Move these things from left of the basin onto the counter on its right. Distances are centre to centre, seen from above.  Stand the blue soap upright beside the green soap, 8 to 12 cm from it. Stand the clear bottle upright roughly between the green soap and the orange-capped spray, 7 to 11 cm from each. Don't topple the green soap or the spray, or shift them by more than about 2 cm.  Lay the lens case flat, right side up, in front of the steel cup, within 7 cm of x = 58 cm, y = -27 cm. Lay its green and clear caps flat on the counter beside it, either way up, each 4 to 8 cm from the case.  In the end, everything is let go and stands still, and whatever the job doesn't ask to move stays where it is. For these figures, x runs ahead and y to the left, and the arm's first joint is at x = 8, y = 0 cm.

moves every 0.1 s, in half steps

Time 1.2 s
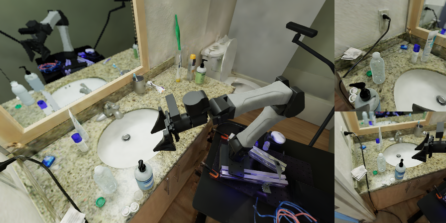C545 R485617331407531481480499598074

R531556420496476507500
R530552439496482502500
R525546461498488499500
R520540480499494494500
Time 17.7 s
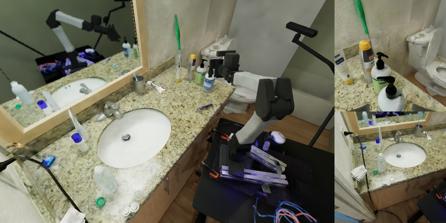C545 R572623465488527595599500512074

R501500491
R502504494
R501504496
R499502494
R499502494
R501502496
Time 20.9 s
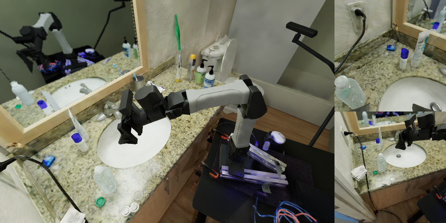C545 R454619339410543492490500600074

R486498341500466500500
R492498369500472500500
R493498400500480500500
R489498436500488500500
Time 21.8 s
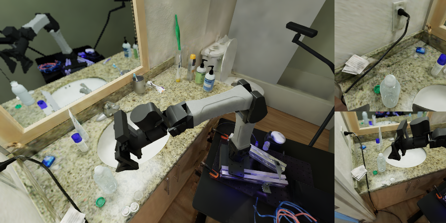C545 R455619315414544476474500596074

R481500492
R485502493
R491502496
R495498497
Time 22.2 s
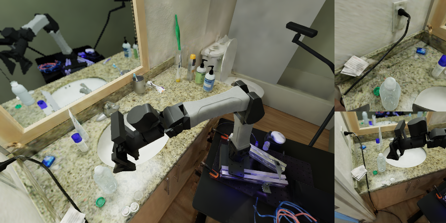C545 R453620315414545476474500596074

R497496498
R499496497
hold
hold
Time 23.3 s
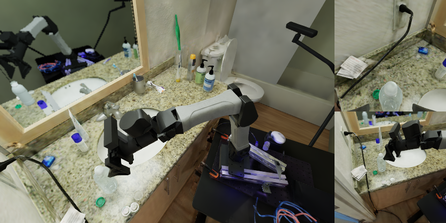C545 R448625313415546476473500596074

R463510490
R462500489498500506500
R468502491
R480502494
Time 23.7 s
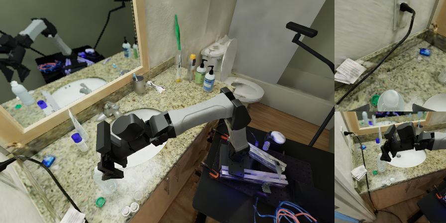C545 R444626312414546476473500596074

R482502495
R482500495
R480498494
R480500494
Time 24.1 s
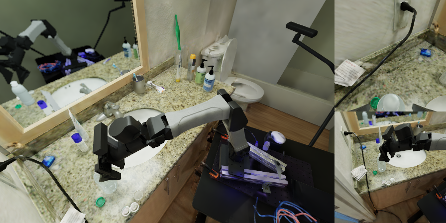C545 R441628311414545476473500596074

R484500495
R486500496
R484500495
R486496496
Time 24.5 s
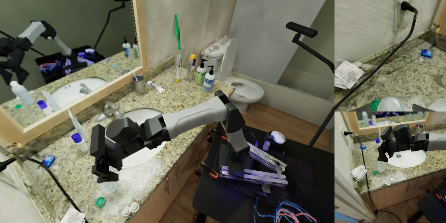C545 R439629311414545476473500596074

R491496499
R496496499
R496496499
R496494499
R496496499
R496496499
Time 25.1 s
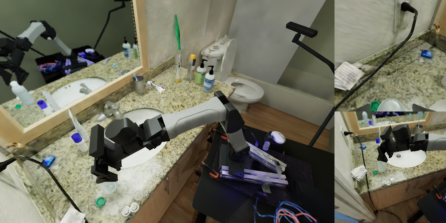C545 R439629310414545476473500596074

R497496501
R497498501
hold
hold
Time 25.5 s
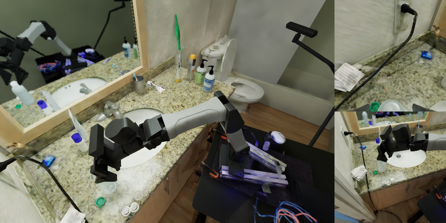C545 R438628310414544476473500596074

hold
hold
R500502500500500500460
R500500500500500500460
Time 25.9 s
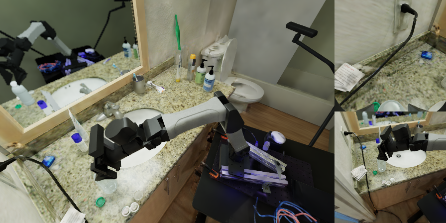C545 R438628310414544476473500596048

R502502501500500500460
R502502501500500500463
R502502501500500500474
R502502501500500500476
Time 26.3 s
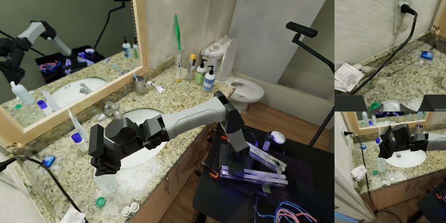C545 R438628310413544476473500596025

R502502501501500498476
R502502501501500498476
R511476505
R522448507
R542434513
R560420518
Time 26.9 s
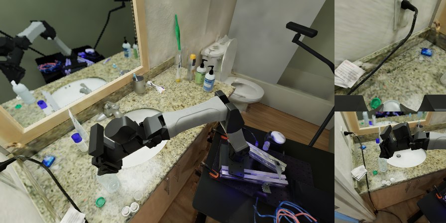C545 R441628311416548477473500596025

R554422516497500508490
R540424512498500511490
R522426507496500514490
R520432506497500512490
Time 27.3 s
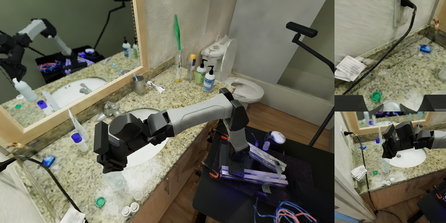C545 R444627312416550477473500596025

R520432506497500512490
R520430506496500514490
R517432506497500512490
R512442503497500512490
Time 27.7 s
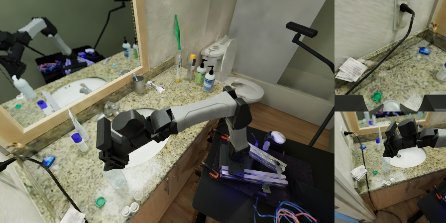C545 R446623312415548477473500596025

R506460502497500508490
R502484501
hold
R497506498
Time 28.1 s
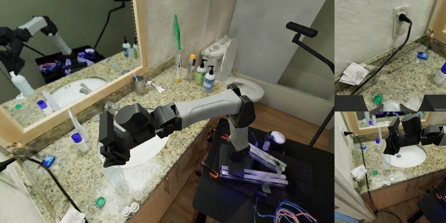C545 R447617313414544476473500596025

R497506498
R496506499
R496506499
R496506499
R497506498
R497506498
R496504499
R496506499
R493504510
R487504539500508500490
R478504581500520500490
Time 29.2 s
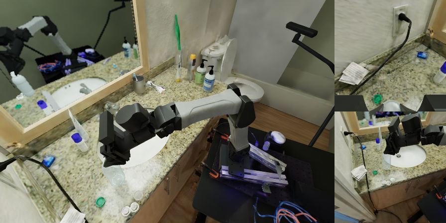C545 R447618314414545477474500597025

R469504640500532500490
R468506696500546500490
R476506742500556500490
R496508774501566498490
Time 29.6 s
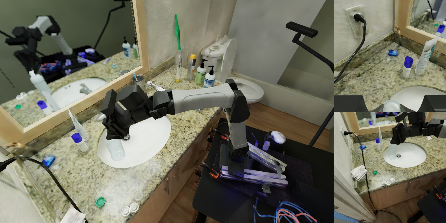C545 R442618346411545497497500600025

R522508796501572498490
R526508703501550498490
R547508710501554498490
R577508734498560499490
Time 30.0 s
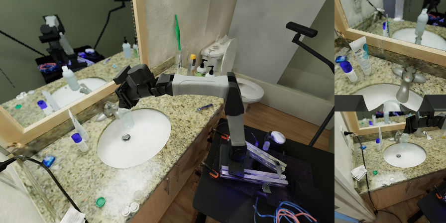C545 R447618387415544528531499595025

R616510773497570501490
R600510713498556499490
R630510715501562498490
R656506708500564500490
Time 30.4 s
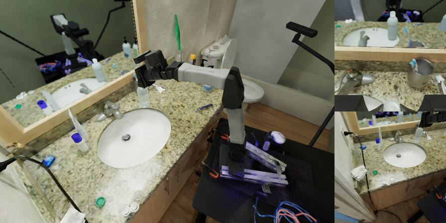C545 R463618425429545554560498580025

R693506716497570501490
R655500658499554502490
R676496650503558499490
R690496633502558501490
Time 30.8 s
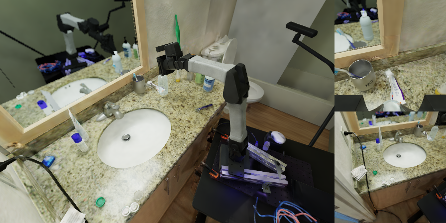C545 R493621459453546575585498553025

R709494626501558503490
R729488620503562502490
R722482599506560502490
R684482562506550502490
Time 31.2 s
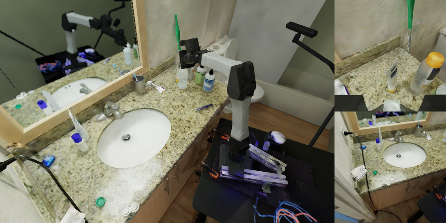C545 R528622481480547586597498524025

R634478532505536503490
R582476510505522503490
R539474495504512505490
R519476489505506503490
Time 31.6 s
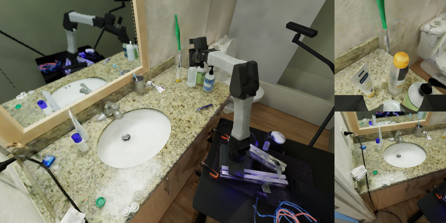C545 R540623485490547588599498512025

R511474486505504503490
R510476485505504503490
R510474485505504503490
R511476486505504503490
